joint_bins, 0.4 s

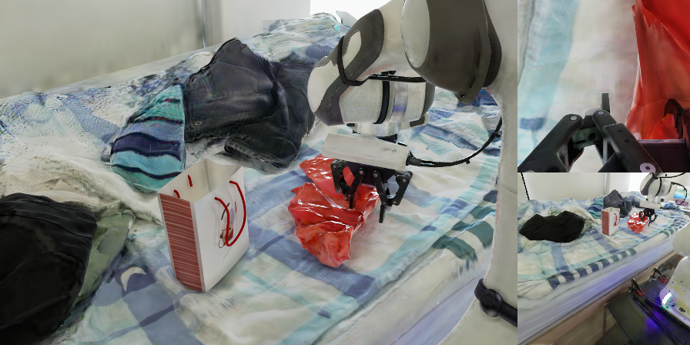R joints -25 10 -5 -121 3 132 27, 495 -284 46, 0 1 -100, 87 49 0, 50. Camera -178 460 652, 71 -53 -47, -60 -80 0

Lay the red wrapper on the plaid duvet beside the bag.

128 128 128 128 128 128 128 144
